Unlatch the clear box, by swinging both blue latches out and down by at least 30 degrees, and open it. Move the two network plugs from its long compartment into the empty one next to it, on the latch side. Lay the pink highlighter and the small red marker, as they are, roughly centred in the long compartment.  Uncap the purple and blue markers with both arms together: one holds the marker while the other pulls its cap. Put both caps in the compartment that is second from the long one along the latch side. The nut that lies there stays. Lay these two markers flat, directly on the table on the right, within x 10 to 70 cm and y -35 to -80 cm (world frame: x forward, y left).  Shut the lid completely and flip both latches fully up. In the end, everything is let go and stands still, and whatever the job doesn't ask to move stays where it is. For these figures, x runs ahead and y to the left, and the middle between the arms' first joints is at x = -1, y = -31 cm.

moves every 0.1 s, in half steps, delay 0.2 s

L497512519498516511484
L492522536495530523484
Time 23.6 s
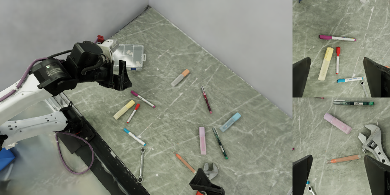C572 R554654224551548571551550430089 L477644314558571540580458458088

L484540570496558543464
L484542591499584554474
L482538603507604561465
L473542603512616563482
L463536599521622563480
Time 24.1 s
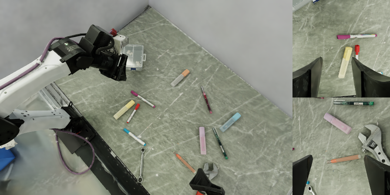C572 R554654224551548571551550430089 L474656328542588520576478440043

L453538604525622564491
L446538600529614562492
L445532599532606560500
L455516578529580543500
L469500564524558530500
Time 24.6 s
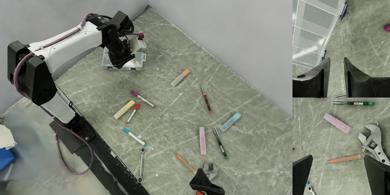C572 R554654224551548571551550430089 L468668345515598510524506403022

L485486546518536516500
L493486534512520508500
L497488524507510504500
L499488521504506501500
L499488518
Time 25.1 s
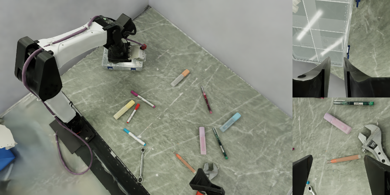C572 R554654224551548571551550430089 L464669351506599515498515401022

L501488517
L501488514
L500490508
L500496503
hold
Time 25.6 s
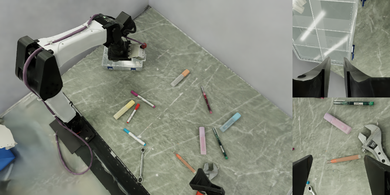C572 R554654224551548571551550430089 L465667353507598517496517402022

L496502496
L496502496
L497500497
hold
hold
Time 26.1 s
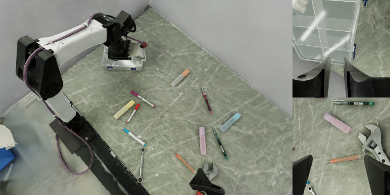C572 R554654224551548571551550430089 L464668353506599516496516401022

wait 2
L488508495499500501500
L477518490496500504500
L463530485493502507500
L449540475489502509500
L457538476490504507500
L471524481496504504500
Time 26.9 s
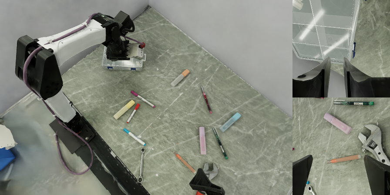C572 R554654224551548571551550430089 L460670352504599513496513401022

L487510491
L494506492
L495502493
L495502493
L494500492
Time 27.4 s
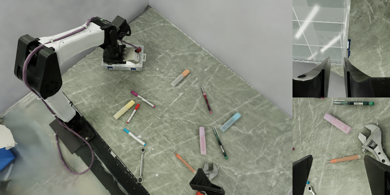C572 R554654224551548571551550430089 L457673351501599510495510401022

L495502490
L495500493
L500498497
hold
hold
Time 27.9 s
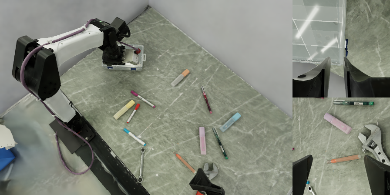C572 R554654224551548571551550430089 L456673350502599511495511401022

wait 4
L500508497496500502500
L498518496494500503500
L497526494490500505500
L495534493489500506500
L495532493489500506500
L497530494490500507500
L497526494494500503500
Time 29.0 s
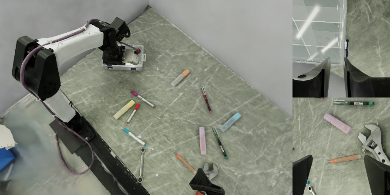C572 R554654224551548571551550430089 L456675350501600510494510401022

L500526494
L500526492501500501506
L501520493506500500506
L500520492513498501500
L498522487516498501500
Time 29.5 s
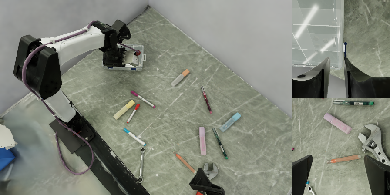C572 R554654224551548571551550430089 L456676350501599512494512401027

L498524487520498502500
L498524490523496502500
L500524497521496501500
L503520506521494501500
L503518508523494499508
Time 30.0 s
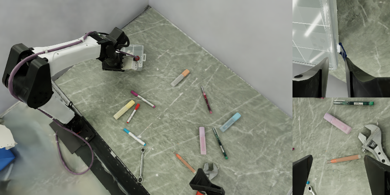C572 R554654224551548571551550430089 L455678346502597523492524403027

L506518508521494498508
L506516508517496499506
L506514508510496498500
L506512508504496498500
L506512505
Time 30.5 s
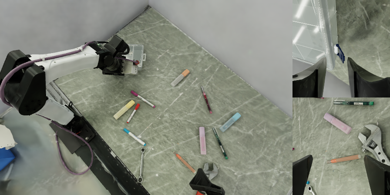C572 R554654224551548571551550430089 L455678347501594535493535406035

L506512503
L506512503
L504512501
L503510500
L503510497
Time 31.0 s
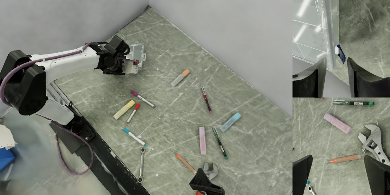C572 R554654224551548571551550430089 L455678348501593536495537407035

L501510496
L503510494
L501510493
L501496493
L501482493
L508460494493502502500
L515438495492502500500
L569438499480504501493
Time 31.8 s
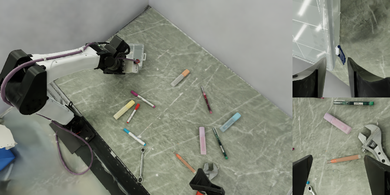C572 R554654224551548571551550430089 L455678348501593537495537407035

L622450504469506498493
L653470499459506500489
L648484487452506502494
L595494476461502504494
L553500472469500504500
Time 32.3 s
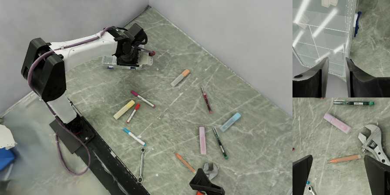C572 R554654224551548571551550430089 L479673353504597523491524403023

L510496468479498505500
L496486475485498505500
L498476485493500502500
L499478486493502502500
L501478490
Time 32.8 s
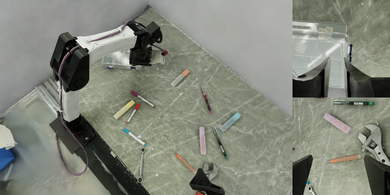C572 R554654224551548571551550430089 L486676351502599512492512401021

L502478491
L503480494
L501486496
L498494496
L499496499
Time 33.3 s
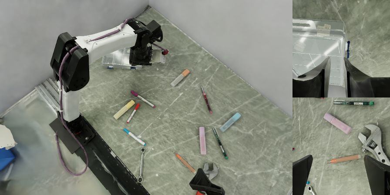C572 R554654224551548571551550430089 L486674350502599511492511401021

hold
L503498503
L503498503
hold
hold
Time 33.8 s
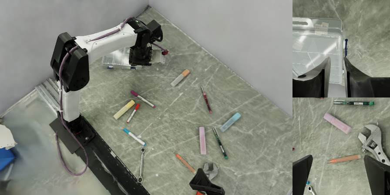C572 R554654224551548571551550430089 L486673349501600509491509401021

L500502506
L499504507
L499504507
L499504507
L499504507
L499504507
L499504504
L500504503
L499504501
L497504500
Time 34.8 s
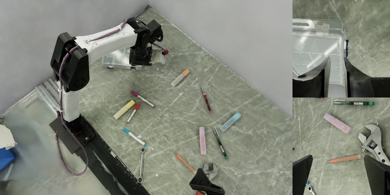C572 R554654224551548571551550430089 L486673350502599510491510401021

L496504499
L496504499
L496504499
L496504499
L496504499
L496504499
L496504499
L496504499
L496502499
L496502499
L496502499
L496502499
L496502499
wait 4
L499508499499498501500
L497518497497498503500
L496526496495498506500
L496532496495498506500
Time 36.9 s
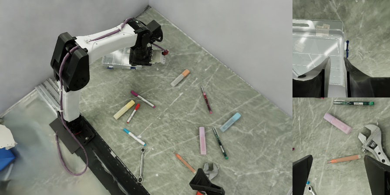C572 R554654224551548571551550430089 L486674349501600510491510401021

L499522499
L500514500
L501518499
L503522497500498500500
L503522494504498498506
L504522493508498500506
L502524491515498498505
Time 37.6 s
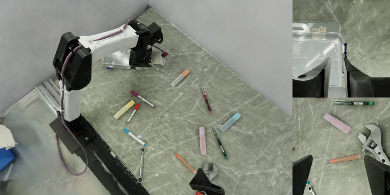C572 R554654224551548571551550430089 L485676349500600508491508401022

L504524493523498499500
L506520497527498497500
L506520497527496497500
L504520496524496498500
L505520494522496496500
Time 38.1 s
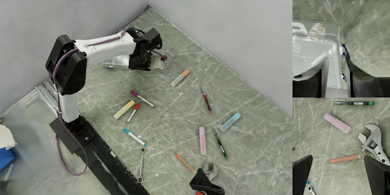C572 R554654224551548571551550430089 L485678348501597523489523403027

L505520491520496496508
L505520491520496496508
L505518491513496498506
L506516497508494497500
L507516495501494496500
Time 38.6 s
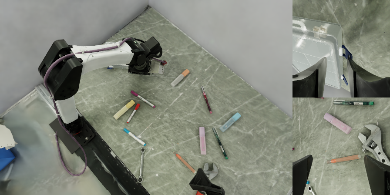C572 R554654224551548571551550430089 L485679347502594535489535407035

L507516495500496497500
L505514494
L505516494
L505516494
L505516494
L505516494
L505516494
L505502494
L505488494
L501466496503496497500
L497444494507496495500
L457446493539496493506
L421448495570496489506
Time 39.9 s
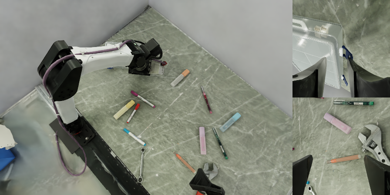C572 R554654224551548571551550430089 L484678347501593536489536407035

L414466505581496485507
L450474528581498483500
L508482556566498479500
L529494560547498481500
L538484556533500482500
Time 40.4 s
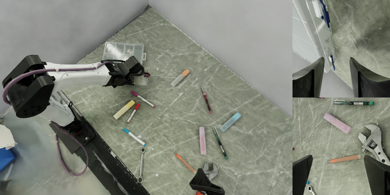C572 R554654224551548571551550430089 L465681343500580560489560421043

L535482554525500485500
L526476540519498488500
L518474533517498491500
L515474525514498491500
L515476522512496492500
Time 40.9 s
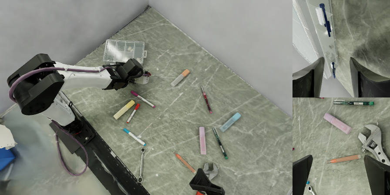C572 R554654224551548571551550430089 L468682348504574567491567426043

L515476522512496492500
L515476519512496492500
L515476519512496492500
L512478516510496493500
L510482512508498494500
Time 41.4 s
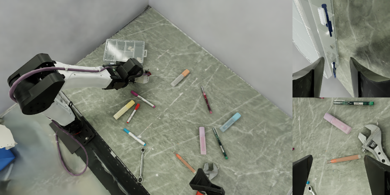C572 R554654224551548571551550430089 L469681349504573569491569428043

L509486508504500496500
L506490505
L504494501
hold
hold
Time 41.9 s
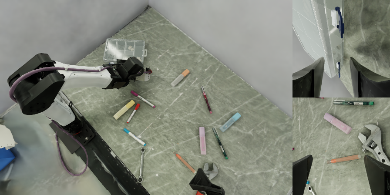C572 R554654224551548571551550430089 L470679351505570571494572431043

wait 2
L502500507
L505498518
L505498524
L507504525
L505514515494502503500
L505520513494504503500
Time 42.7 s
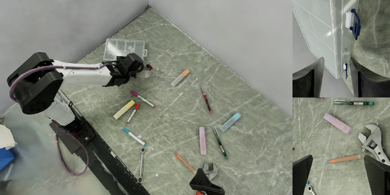C572 R554654224551548571551550430089 L471676355506568573496573432043

L505520507494504503500
L504518501496504502500
L506516500
L508514500
L508514500
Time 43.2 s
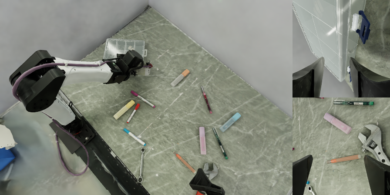C572 R554654224551548571551550430089 L470677357505569572494572431043

L507514498
L507512498
L506508500
L504504498
hold
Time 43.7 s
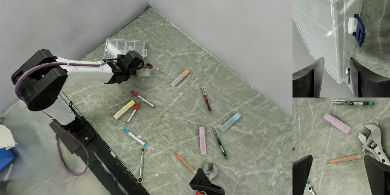C572 R554654224551548571551550430089 L471679357505570571494571430043

hold
hold
hold
L499500499499500501466
L499500499499500501466
L499500499499500501475
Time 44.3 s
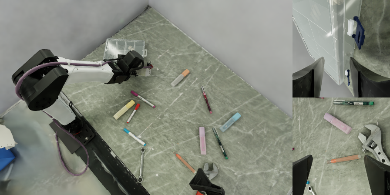C572 R554654224551548571551550430089 L471679357506570571494572430034

L500502497499500501491
L499502499499500501491
L499502499499500501491
L497484494493498502490
L497468492485500502490
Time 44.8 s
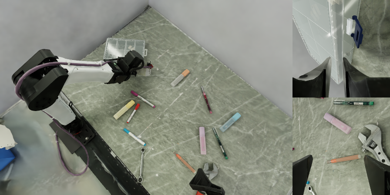C572 R554654224551548571551550430089 L471679357506570571494572431019

L497444497473500503490
L494424503466500504490
L491412513462500503490
L485412516459500503490
L482426519455500507493
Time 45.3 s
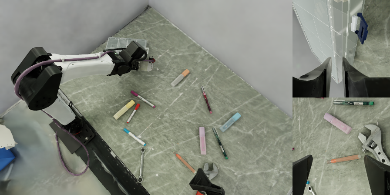C572 R554654224551548571551550430089 L474669360506578562494562422016

L480444519451502512495
L480464522448504515500
L478470521448504515500
L479480511457504512500
L479488499466504510506
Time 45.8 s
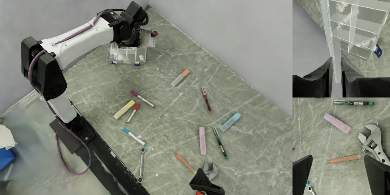C572 R554654224551548571551550430089 L475653370505590544496544410012

L477500481475506510500
L478504477481506509500
L479506478486504509500
L481508482489502506500
L482508487492502506500
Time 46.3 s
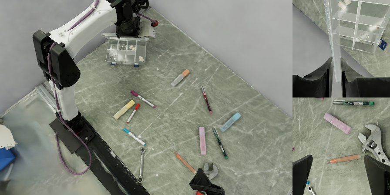C572 R554654224551548571551550430089 L474650372504594534494534406012

L484508488492502506500
L484508488492502506500
L485508489493500505500
L488506492494500503500
L490506493
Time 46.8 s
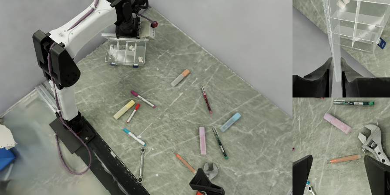C572 R554654224551548571551550430089 L474651371503595532492532406012

L491506495
L494504495
L496504496
L497504497
L499504499
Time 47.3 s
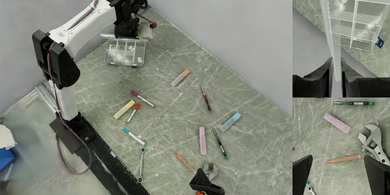C572 R554654224551548571551550430089 L473651371502595531492531405012

L499504499
hold
hold
hold
hold
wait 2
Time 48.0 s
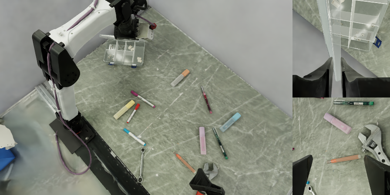C572 R554654224551548571551550430089 L472652370502595530491530405012

L503498503501498499514
L503498503501498499514
L505498515515500498512
L511496529532502494500
L516476553556504492500
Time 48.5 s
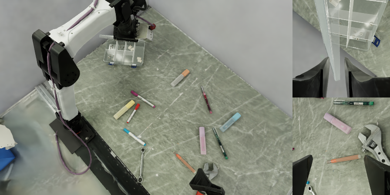C572 R554654224551548571551550430089 L471653370500596528492528404025

L525438583583504487500
L537410610586506484500
L543402624579506483500
L544414611559504486500
L539434588541504491500
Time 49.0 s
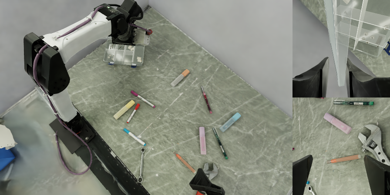C572 R554654224551548571551550430089 L469654377501586552492551415026

L528448564528502493500
L525454553522502493500
L524456541521502495500
L523456537520502494500
L523456537520502494500
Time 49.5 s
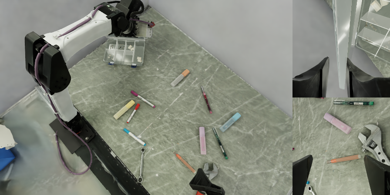C572 R554654224551548571551550430089 L471651383503581559492559420026

L523456537520502494500
L521460533520502494500
L515470522514500494500
L509486511507500498500
L506494503
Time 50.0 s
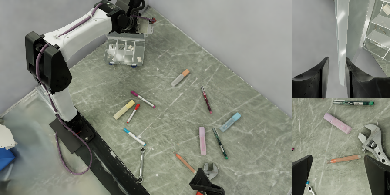C572 R554654224551548571551550430089 L474647387505576565493565424026

L504498498
L503504497
L501504496
L501504496
L501504496
L500504497
L500504497
L499504499
L500504497
L500502497
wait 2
L498502496
L498502496
L498502496
L498494490
L498484482
